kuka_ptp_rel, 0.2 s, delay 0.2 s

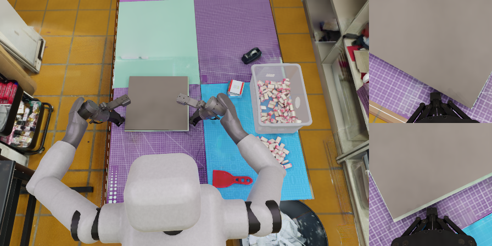R joints 36 24 -44 -78 -10 52 56, 486 -73 14, 20 38 -90, 90 -44 2, 0. L joints -44 48 55 -73 -16 37 -53, 500 260 11, 23 -37 -90, -86 -51 -1, 0. Camera -47 -38 1233, 39 0 -92, -4 -100 -2

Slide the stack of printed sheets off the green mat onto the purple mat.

R: PTP_REL {A1 -0.95, A2 2.92, A3 0.61, A4 -1.15, A5 0.73, A6 -2.60, A7 1.20}
L: PTP_REL {A1 1.25, A2 0.46, A3 0.29, A4 -4.29, A5 0.05, A6 1.67, A7 0.89}
